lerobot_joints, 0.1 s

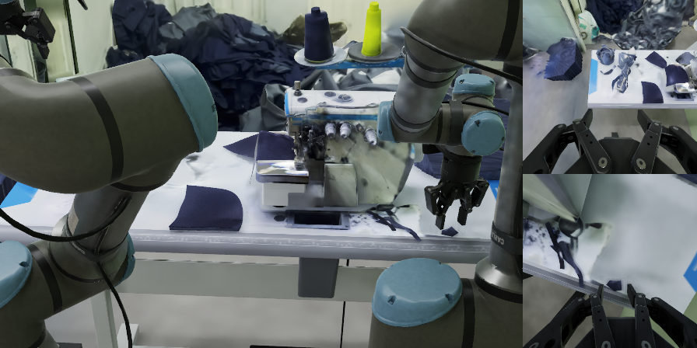R joints -93 -102 -123 -46 90 -25, 451 -467 30, 0 0 -100, 36 -93 0, 49. L joints -45 -54 -110 -85 71 41, 375 367 410, 48 -2 -88, -1 -100 1, 87. Camera -727 -128 801, 87 5 -49, 6 -100 0
{"right_j1.pos": -93.3, "right_j2.pos": -101.9, "right_j3.pos": -123.2, "right_j4.pos": -46.3, "right_j5.pos": 90.4, "right_j6.pos": -24.7, "right_grip.pos": 56, "left_j1.pos": -45.3, "left_j2.pos": -54.1, "left_j3.pos": -110.4, "left_j4.pos": -85.4, "left_j5.pos": 71.5, "left_j6.pos": 41.1, "left_grip.pos": 99}

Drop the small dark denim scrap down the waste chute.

{"right_j1.pos": -93.4, "right_j2.pos": -102.2, "right_j3.pos": -123.5, "right_j4.pos": -45.8, "right_j5.pos": 90.4, "right_j6.pos": -24.8, "right_grip.pos": 56, "left_j1.pos": -45.3, "left_j2.pos": -54.1, "left_j3.pos": -110.4, "left_j4.pos": -85.4, "left_j5.pos": 71.5, "left_j6.pos": 41.1, "left_grip.pos": 100}
